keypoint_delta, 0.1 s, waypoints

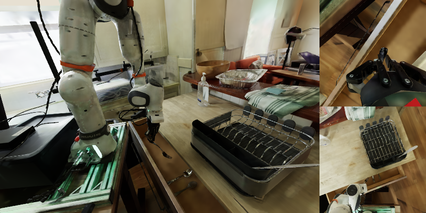R -104 514 612, -20 98 -2, 48 12 87, 20. Camera 497, -5 44 90, 99 11 0

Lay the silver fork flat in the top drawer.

R504533501530506512504499481
